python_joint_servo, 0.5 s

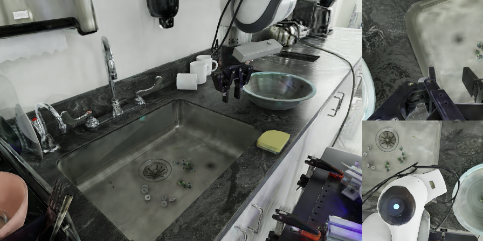R joints -14 -6 9 -143 1 137 20, 452 -38 251, -1 -1 -100, 45 89 -2, 39. Camera 193 590 572, 50 -69 -52, -82 -57 -3
arm.servo_j([-0.239, -0.102, 0.163, -2.502, 0.014, 2.386, 0.349])
arm.gripper.move(0.039)

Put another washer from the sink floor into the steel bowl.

arm.servo_j([-0.156, 0.095, 0.239, -2.425, -0.022, 2.516, 0.427])
arm.gripper.move(0.040)
